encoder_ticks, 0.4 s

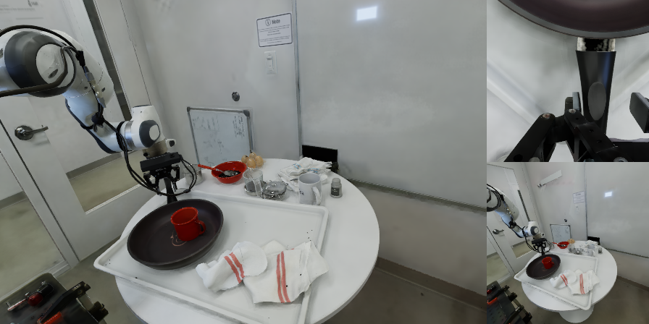R joints 14 52 11 -90 -13 139 -24, 622 278 83, -3 -1 -100, -83 56 2, 55. Camera 128 -524 584, 70 56 -43, 56 -81 -15
2209,2642,2172,1025,1897,3635,1780,55

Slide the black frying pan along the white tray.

2220,2680,2162,1052,1887,3663,1791,55
